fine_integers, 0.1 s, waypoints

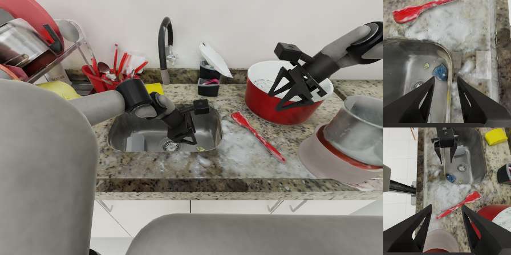R 437 -160 208, 2 58 -82, 100 -3 0, 61. L 440 58 55, 5 -56 -83, -100 -8 0, 46. Base. Camera 63 60 476, 71 0 -71, 1 -100 0
43652,-15996,20751,-19061,-18445,-6063,6099,44005,5785,5453,19658,-18167,6028,4594,0,0,0

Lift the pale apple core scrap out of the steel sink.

43687,-16106,20728,-19113,-18355,-6036,6247,44004,5785,5453,19824,-18077,6003,4696,822,451,0
